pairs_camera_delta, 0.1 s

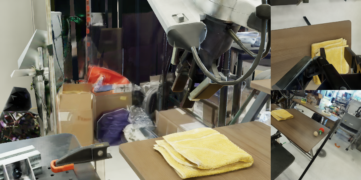R 84 7 595, -24 75 62, -27 -66 70, 39. Camera 376, 0 -96 -28

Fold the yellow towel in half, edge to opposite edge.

position x=+42 y=+18 z=+28 rotation rx=+4.2 ry=+0.2 rz=-0.7 grip=+1
